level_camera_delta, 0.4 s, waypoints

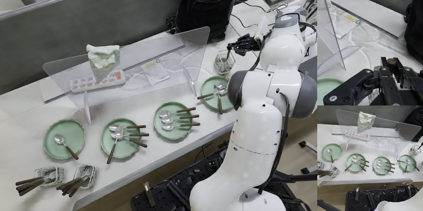R 364 830 670, -77 56 31, 40 4 92, 15. Camera 1039, 0 92 38, 100 0 0

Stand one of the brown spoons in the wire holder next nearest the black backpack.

R506512509504500497485
